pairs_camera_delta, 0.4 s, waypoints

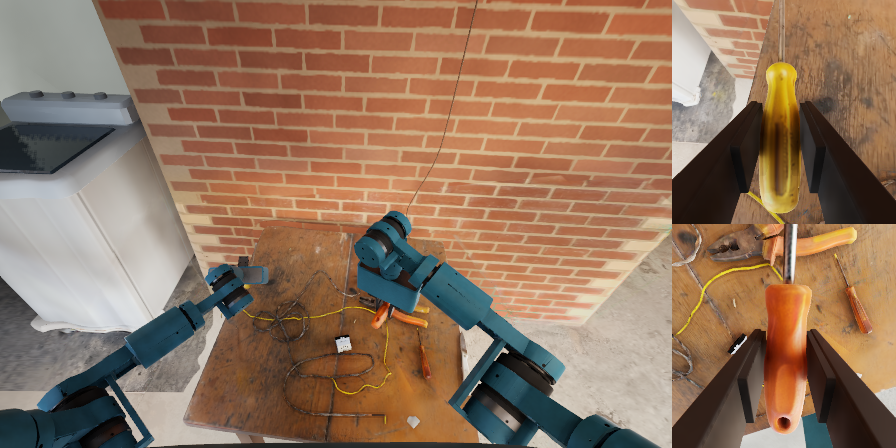R 123 212 803, 4 70 71, 85 35 -39, 24. L -268 161 983, -5 17 98, 100 -2 5, 23. Base. Camera 847, 0 -76 -65

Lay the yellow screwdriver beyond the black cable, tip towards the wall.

R: rotation rx=-0.1 ry=+0.1 rz=+0.0 grip=-24 | L: position x=-16 y=+14 z=+38 rotation rx=+0.5 ry=+2.9 rz=+1.3 grip=-23 | base forward=+0 left=+0 turn_left=+0.0
